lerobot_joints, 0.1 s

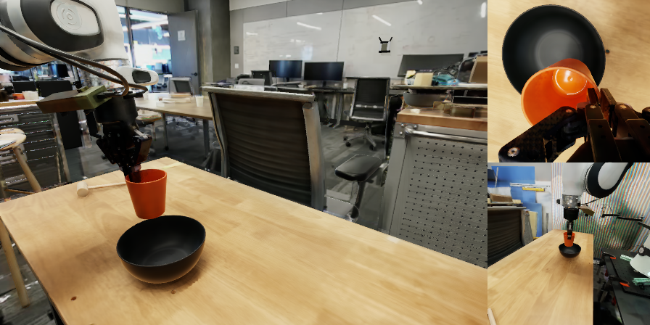R joints 1 -2 8 -141 -12 139 4, 474 50 180, 3 -15 -99, -23 96 -15, 6. Camera 229 -445 389, 72 60 -33, 64 -77 0
{"j1.pos": 0.7, "j2.pos": -2.0, "j3.pos": 8.2, "j4.pos": -140.9, "j5.pos": -11.8, "j6.pos": 139.2, "j7.pos": 4.4, "grip.pos": 7}

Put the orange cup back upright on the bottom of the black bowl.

{"j1.pos": -0.5, "j2.pos": -2.3, "j3.pos": 6.8, "j4.pos": -142.4, "j5.pos": -11.4, "j6.pos": 141.4, "j7.pos": 0.2, "grip.pos": 0}
